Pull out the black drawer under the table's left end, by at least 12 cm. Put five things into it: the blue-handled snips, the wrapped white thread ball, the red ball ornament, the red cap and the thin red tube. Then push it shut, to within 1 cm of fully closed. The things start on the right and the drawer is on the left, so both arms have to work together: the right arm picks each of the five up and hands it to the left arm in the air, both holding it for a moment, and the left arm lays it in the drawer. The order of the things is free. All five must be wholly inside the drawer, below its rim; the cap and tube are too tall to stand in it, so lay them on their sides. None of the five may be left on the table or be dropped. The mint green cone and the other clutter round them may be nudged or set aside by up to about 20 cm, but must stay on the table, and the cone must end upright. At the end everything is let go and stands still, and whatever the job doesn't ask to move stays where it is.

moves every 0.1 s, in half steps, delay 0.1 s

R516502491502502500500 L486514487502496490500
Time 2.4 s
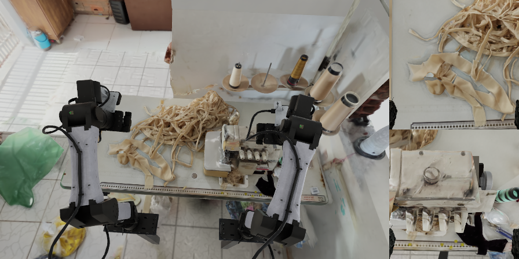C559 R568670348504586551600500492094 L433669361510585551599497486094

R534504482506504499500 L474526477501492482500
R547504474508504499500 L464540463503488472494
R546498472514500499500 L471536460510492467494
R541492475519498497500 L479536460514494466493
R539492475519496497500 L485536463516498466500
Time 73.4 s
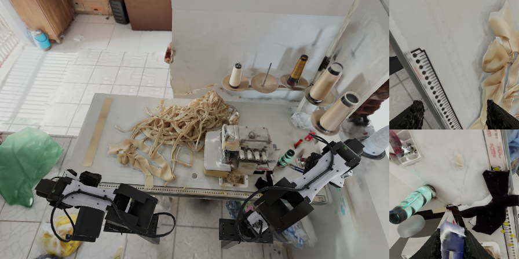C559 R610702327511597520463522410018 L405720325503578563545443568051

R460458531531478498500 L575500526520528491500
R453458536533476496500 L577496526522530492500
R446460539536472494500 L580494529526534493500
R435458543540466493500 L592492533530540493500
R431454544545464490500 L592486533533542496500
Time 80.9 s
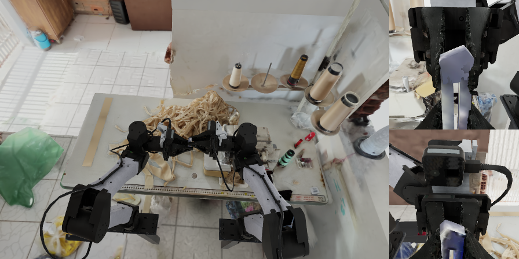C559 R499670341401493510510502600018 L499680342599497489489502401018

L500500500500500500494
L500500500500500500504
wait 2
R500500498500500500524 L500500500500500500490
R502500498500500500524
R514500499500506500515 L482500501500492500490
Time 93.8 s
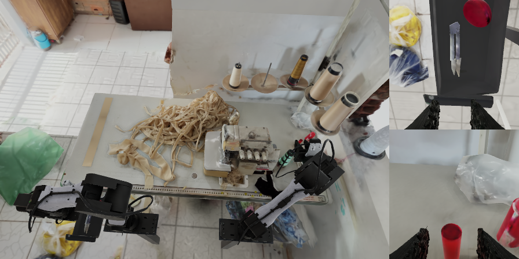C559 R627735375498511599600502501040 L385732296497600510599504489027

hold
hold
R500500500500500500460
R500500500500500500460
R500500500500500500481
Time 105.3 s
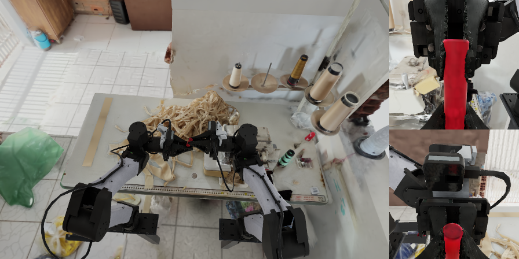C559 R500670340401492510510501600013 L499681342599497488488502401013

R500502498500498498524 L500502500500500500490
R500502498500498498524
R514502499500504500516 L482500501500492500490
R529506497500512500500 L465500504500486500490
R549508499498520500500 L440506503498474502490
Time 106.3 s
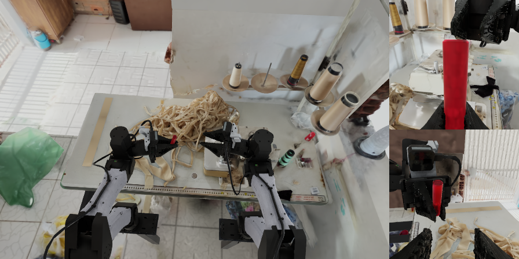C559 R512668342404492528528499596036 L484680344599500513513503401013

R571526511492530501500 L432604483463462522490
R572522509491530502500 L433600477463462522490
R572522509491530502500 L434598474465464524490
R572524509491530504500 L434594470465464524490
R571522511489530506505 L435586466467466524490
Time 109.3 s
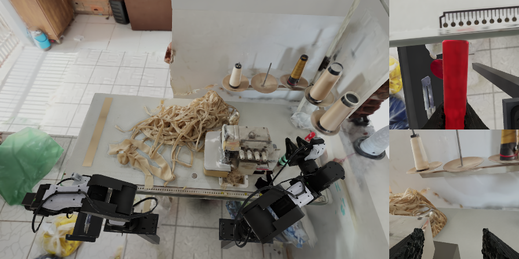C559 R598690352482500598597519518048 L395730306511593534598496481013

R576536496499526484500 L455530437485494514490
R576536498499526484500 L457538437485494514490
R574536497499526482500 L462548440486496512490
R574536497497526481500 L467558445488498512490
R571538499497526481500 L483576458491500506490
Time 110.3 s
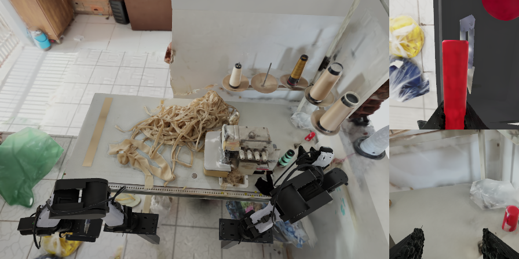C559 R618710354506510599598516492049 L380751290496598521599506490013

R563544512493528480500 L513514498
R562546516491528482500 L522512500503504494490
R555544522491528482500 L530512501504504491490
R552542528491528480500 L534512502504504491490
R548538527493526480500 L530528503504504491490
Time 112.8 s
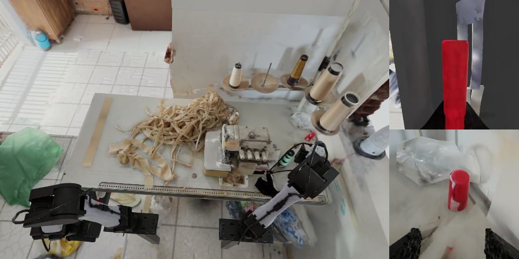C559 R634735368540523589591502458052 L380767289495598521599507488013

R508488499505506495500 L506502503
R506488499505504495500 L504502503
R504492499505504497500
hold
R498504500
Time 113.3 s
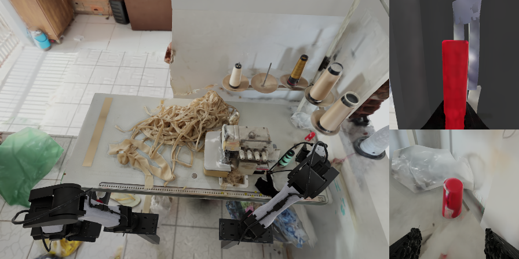C559 R635732368543520588590500456052 L380768289496598521599507488013

R496506499
R496506499
R496506497
R496506497
R496506497
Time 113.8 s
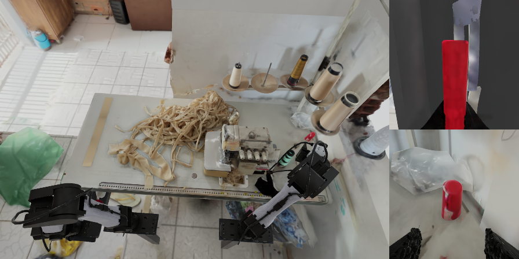C559 R635732368543519588590501456052 L380768289496598521599507488013

R496506497
R496506497
R498504498
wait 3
R508506522 L500500500500500500514
R518510544 L500498500500500498506
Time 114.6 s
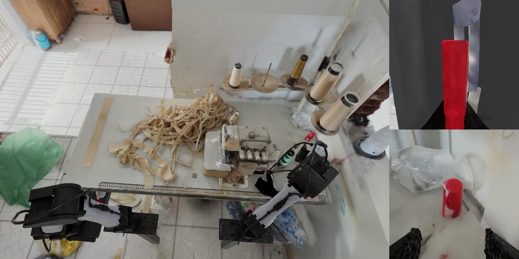C559 R635733368543520588590501456052 L380768289496598522599507488013

R530512569 L500484498500500498507
R540506579 L501470496
R535504561 L503442494
R529506542 L501414492
R520508524 L497394493
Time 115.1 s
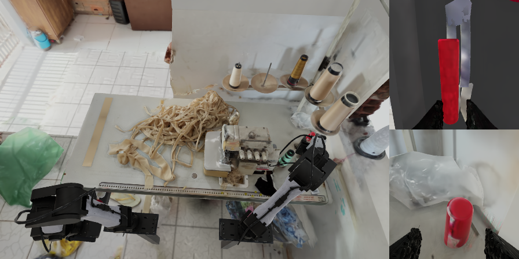C559 R639735380542519589590500457052 L382765289497598522599506489021

R517506519 L505390495
R515502517 L516406499
R515500517 L526410501501500492500
R515498517 L528414501501500492500
R513498517 L524414500501500494500
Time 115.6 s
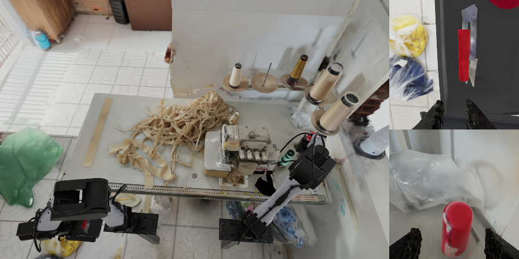C559 R641737382543520588590501456052 L381748287494598521599509489021

R510498514 L518434501
R510498514 L518442501
R511498516 L516448503
R513498517 L510444502
R512498514 L506446501
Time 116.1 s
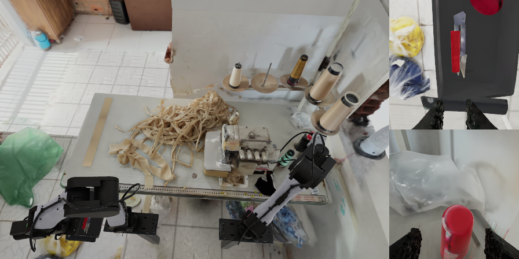C559 R641737383543520588590501456052 L383739287496598522599506489021

R512498512 L506452501
R510498512 L506460501
R513498517 L504466501
R512498521 L502470500
R514500523 L500472500
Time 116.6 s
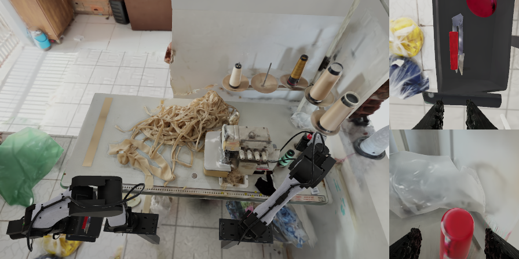C559 R642737384543520588590501456052 L384735288498598522599505489021

R514500523 L498472500
R513500519 L496472499
R512498512 L496476499
R511496508 L500488500
R509496508 L504498501
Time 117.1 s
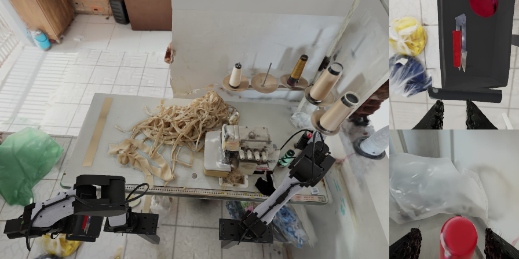C559 R643738387543520588590501456052 L383732288495598522599507489021

R511496508
R511496508
R509496508
R503500505
hold
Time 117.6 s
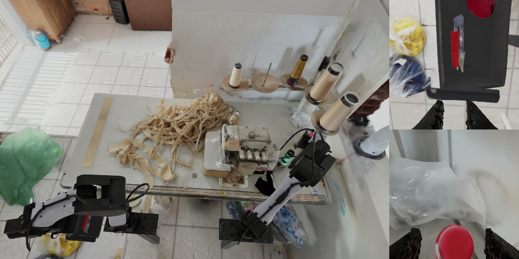C559 R644737388543520588590501456052 L384732288496598522599506489021

hold
hold
hold
hold
hold
R500498500500498498460
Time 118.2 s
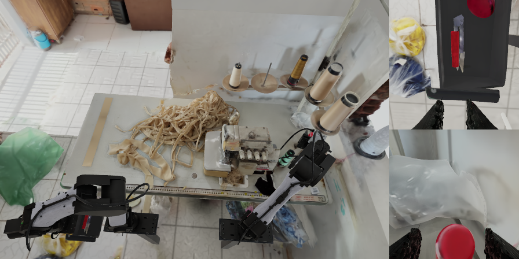C559 R644737388543521588590501456052 L384732288496598522599506489021

R500498500500498498460
R500498500500500498466
R500498500500500498475
R500498500500498498475
R500498500500498498475
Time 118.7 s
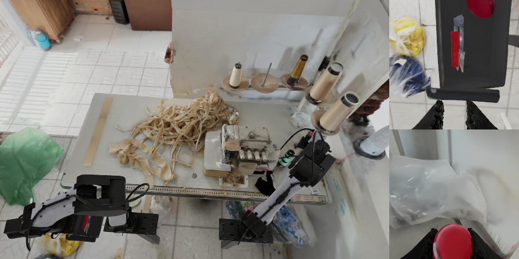C559 R644737388543521588590501456025 L384732288496598522599506489021

R494488487
R490478476
R490480476
R488480479
R491480484
R492480486
R492480486
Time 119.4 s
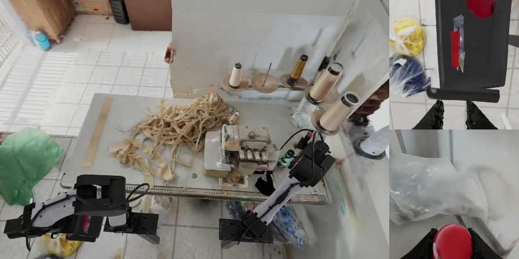C559 R643738387543521588590501456025 L384732288496598522599506489021

R492480486
R496480491
R501480496
R502484498
R500492500
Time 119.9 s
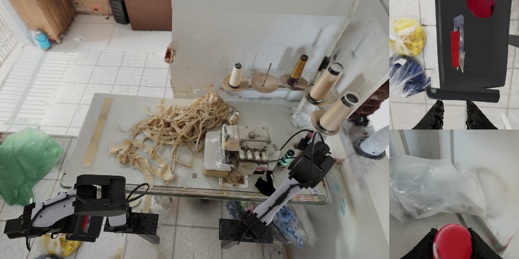C559 R642735385543520588590500456025 L384732288496598522599506489021

hold
hold
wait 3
R490498478500498502504 L512488521503504494500
R478494455 L523476541508506489500
R471486436498494502500 L539464562513508486500
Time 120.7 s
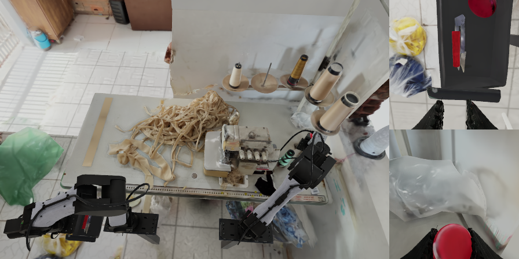C559 R641736383542522588590501457025 L384731288496597522599507488021

R472472432501492496500 L552458573518508481500
R471464436503490494500 L559456576518506479505
R467468437503488494500 L565458575521506475505
R461462444505486495500 L572460574521504473500
R461454448507484495500 L574462573521504473500
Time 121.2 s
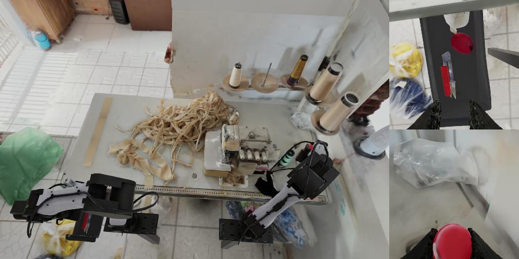C559 R635733367539525589591503459025 L391726301504595531597504477025

R457436459511482496500 L575464569519504475500
R455428469513480498500 L576468565519504475500
R461446483510482502500 L564474548515500476500
R457450492509480504500 L563480542513498474505
R450452497511480508500 L564484538513498474505
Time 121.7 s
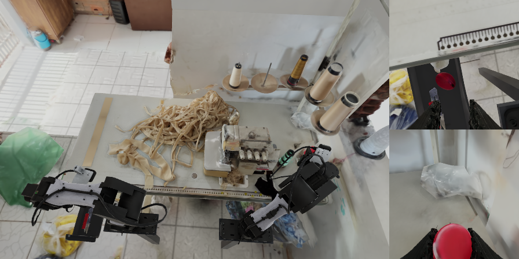C559 R628719359532517593594501467025 L400720313512591540595501469026

R445446498510478510500 L570486539513500474500
R443436502513478508500 L574488538513502474500
R442436506512476510500 L577490536513502472500
R438444507510476512500 L575492536512502470500
R452468507505480515500 L560494525509500473500
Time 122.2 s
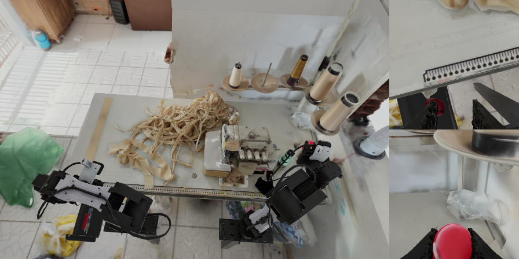C559 R619704358520507598598501480025 L409717321519586548593499463030

R450472509505480515500 L561494523509500473505
R441470513503476515500 L565494524509500473505
R430456518506472511500 L572492528511504472500
R443466514504478511500 L557494521507502475500
R442468516504478511500 L561492521509502473500
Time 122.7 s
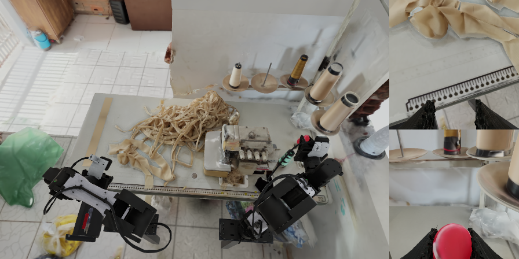C559 R610694359507501600600502493025 L417716327528580553591497458034

R440468517502476511500 L568490527511504472500
R440468517502476511500 L568490527513504474500
R434460516504474509500 L571484531517506473500
R432458518504472509500 L577482536520510469500
R425456519503470507500 L584478542525514466506
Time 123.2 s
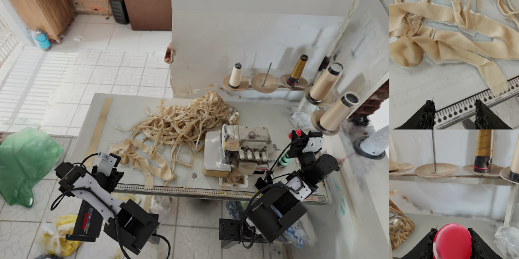C559 R599687360493497600600502507025 L429714331539573556586492450034

R423454518503470507500 L586472542527516464506
R422454516503470505500 L586466542527516462506
R424454515503470505500 L584460540529518463500
R422458514501468506500 L583454538528522460500
R423458512501468506500 L581448535528524460500
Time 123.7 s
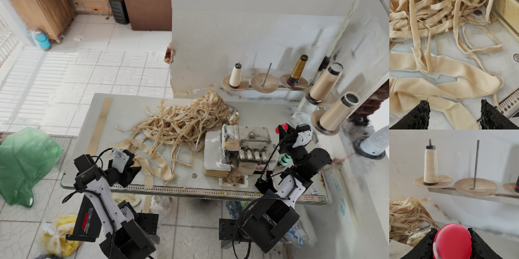C559 R583679362474494596596500526025 L446710337560555559575488435043

R419462509501468506500 L580442531528528460505
R417466507499468506500 L578440527528532460505
R416470503499468506500 L577432522527534462505
R418472501497468506500 L576428520525536462500
R417476499497468506500 L574424516525540464500
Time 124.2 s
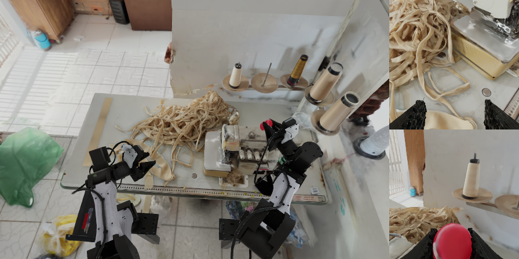C559 R567674362454492588589498546025 L461702341580532550556487418049

R417478497495468505500 L573420513525542466500
R418480493495468505500 L572418509524544470505
R418482491495468505500 L570420507522544471505
R446486496495478505500 L548442507514530480500
R444488494493476505500 L548444505515530483500
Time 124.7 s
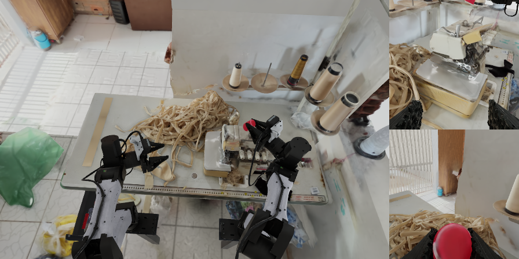C559 R551671359436491576577497564025 L475689342595510529530493405054

R439492491493474507500 L554442504517534483500
R422492484493468505500 L569444501517540483505
R418490479493466505500 L575450500517540485505
R419494475493466505500 L559460501514528488500
R422500473491466504500 L544464502514520492500
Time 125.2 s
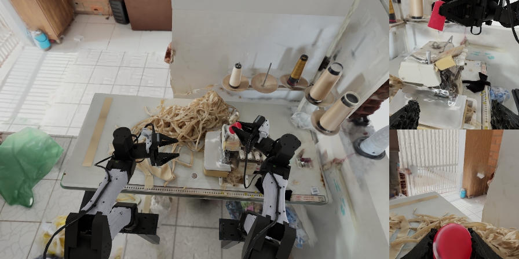C559 R537670355422491562563497578025 L488684342600500506506496400058

R422504471489466504500 L528462503514512492500
R423506467489468502500 L525470507509508496500
R423508464487468502500 L523476508507508497500
R426508462487468502500 L523476510507506497500
R428510462489466502500 L522480512505506497500
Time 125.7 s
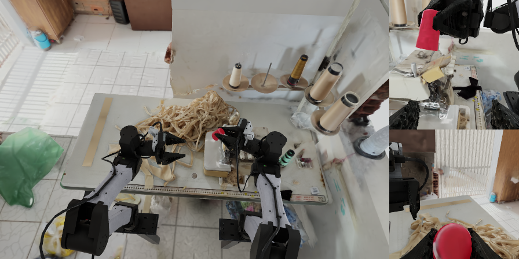C559 R522669348410492542543498590025 L493682341600498496496500400058

R428510462490468500500 L523482510505506497500
R432508463492470501500 L524482511504506499500
R439506468492472499500 L523480510504506499500
R459504480494482499500 L518480511
R479504494494490499500 L518488513502502498500
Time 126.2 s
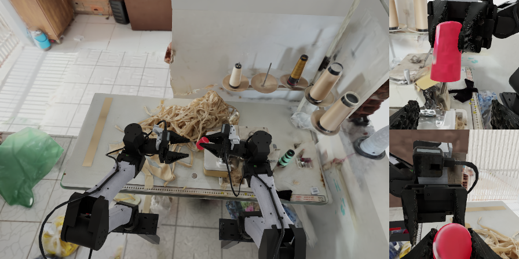C559 R509670340403492522522499597025 L496681341600497491491501400058

R491502504494496501500 L520490512500504498500
R495502507494498501500 L518490513
R494502509494500501500 L514484513
R494502509494500501500 L510482514
R494502509494500501500 L508482514
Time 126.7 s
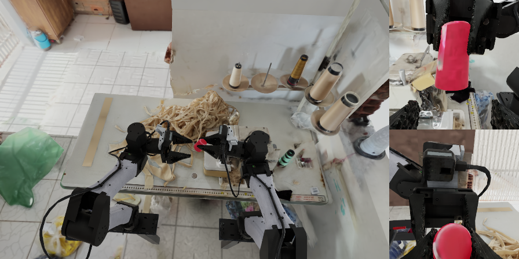C559 R508670338402492520520499598025 L498682340599498489489500401058

R490502508494498499500 L508482514
R486500510496496499500 L508482514
R484496507 L506486511
R484494507500496500500 L505492507
R484492507500496500500 L503498507
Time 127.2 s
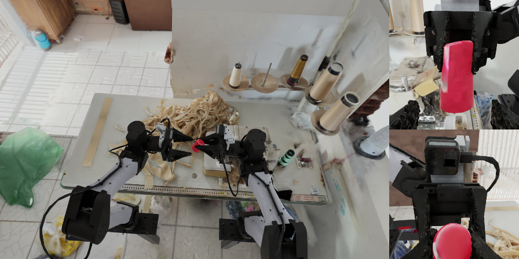C559 R506671339402493517516502599025 L499679341599497488488502401058

R484490509502496500500 L501500504
R484488509504496501500 L501500506
R484488509504496501500
R484488509504496501500
R484486509
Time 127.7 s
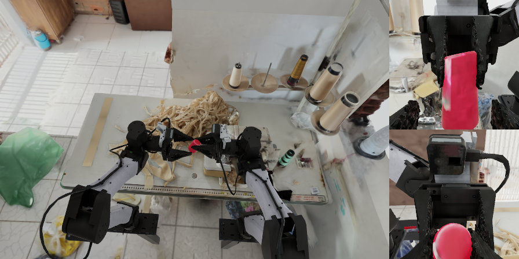C559 R502672339401493512512503599025 L499679342599497488488501401058

R484486507504496501500
R484486509
R488488510
R492488511
R498488512 L500502500500500500494
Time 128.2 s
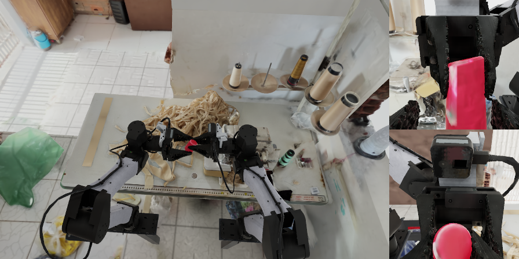C559 R500671339401493508508503600025 L499679342599497489489501401058

R500488512 L500502500500500500494
R500488512 L500502500500500500488
R500488512 L500500498502500500488
R500490512 L500500498502500500488
R499494506 L498500498502500500488
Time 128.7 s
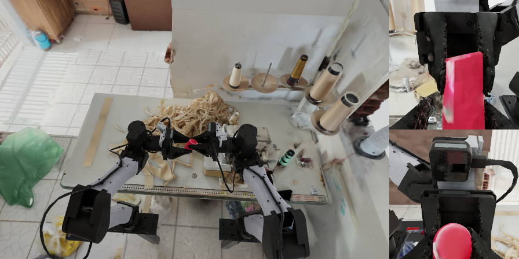C559 R500671339401493509509502600025 L499679342599497489489501401041

R499498504 L498500500500500500488
L498500500500500500488
L498500500500500500488
R499500496 L498500500500500500488
L498500498500500500494
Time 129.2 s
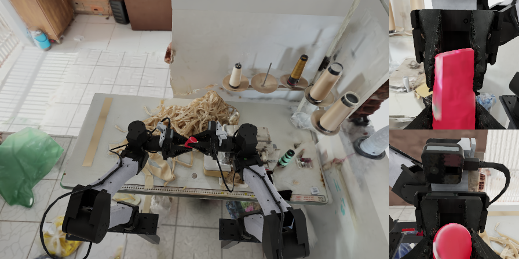C559 R500670341401493511511502599025 L499679342599497489489501401029

L500500498500500500494
L500500498500500500494
L500500498500500500504
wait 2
R501500496500496500524 L498500500500500500490
R501500496500496500524
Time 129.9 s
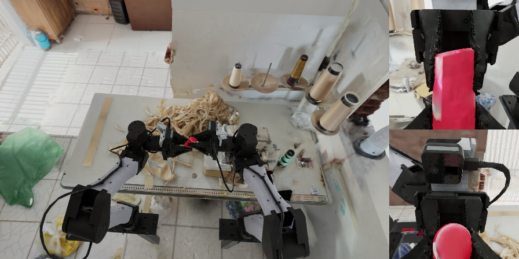C559 R500670341401493511511502599029 L499679342599497489489501401029

R516500499500504500515 L482500501500492500490
R533500500500514500500 L465500502500486500490
R547500500498520500500 L438508503497476504490
R558504496498524498500 L422526502489468506490
R560516495491524496500 L421552500478466510490
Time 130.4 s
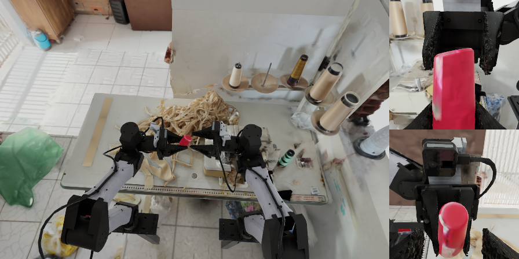C559 R503667340401492514514497599048 L493676343600496498498506400029

R558528496487522495500 L428570495471468513490
R549534497485518495500 L432586492465468516490
R543536496484514497500 L435596488461468515490
R531536496484510497500 L435602486459466515490
R523532494486508497500 L438602484459464515490
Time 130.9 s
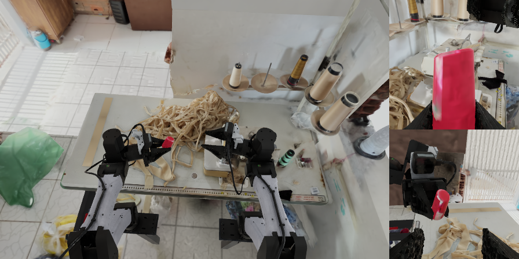C559 R512666340404493525526496597048 L477683344597505524524498403029

R520530493486506497500 L437600480458464517490
R520526493488506498500 L438598474460466517490
R519520495490508498500 L436592470460466519490
R517516495492506499500 L439580468462468519490
R518512493494506499500 L437568466464470520490
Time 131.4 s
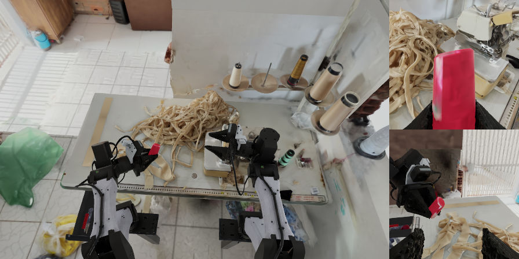C559 R515668339404495528528500596048 L463699343585524547552484416028

R519508495496506499500 L437558466466474520490
R520506493496506497500 L434548463466476518490
R518504493496506497500 L436546460465478516490
R518504493496506497500 L437542458463482514490
R518506491496506499500 L439536456465486514490
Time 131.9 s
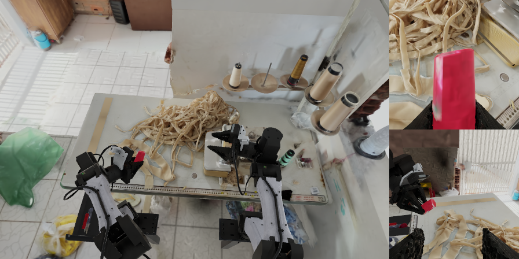C559 R518668339405496531531500595048 L445710339564549560575481436028

R518508493496506499500 L439532454466488510490
R518506491496504499500 L440528452466490508490
R516504491496504499500 L442524451468492506490
R516502493496504499500 L442522451471492505490
R512506492 L444522449471494501490
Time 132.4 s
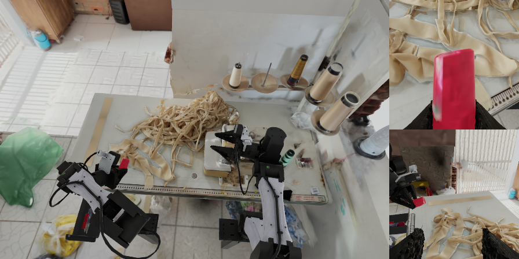C559 R520668339406497533533500594048 L429715333551565556584478449028

R510506492 L447520447473494501490
R508508491 L449522446474494499490
R505506493 L451522444476494498490
R505504493 L454524443476494496490
R505504493 L454524443478494496490
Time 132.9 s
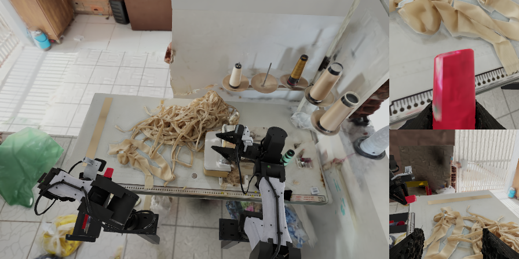C559 R521668339406498533533500594048 L412721324539578549590479462028

R505502495 L456524441478494496490
R503502494 L456526441480494496490
L454530441482492499490
L452532440482492501490
L452534438481492503490
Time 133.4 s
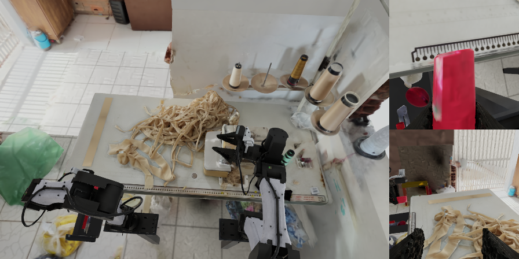C559 R521669338406498534534502594048 L402726313534584541593476471028

L453536436483492503490
L457540433483490503490
L462544432483490505490
L469552435483490505490
L475560436485490505490
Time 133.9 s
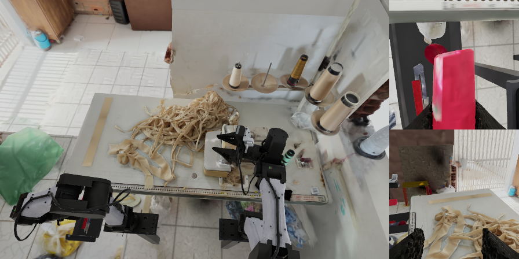C559 R521669338406498534534502594048 L392733301525591533596480482028

L491576450488492500490
L509590463492494497490
L520598479497498493490
L522596490499500494490
L517568495
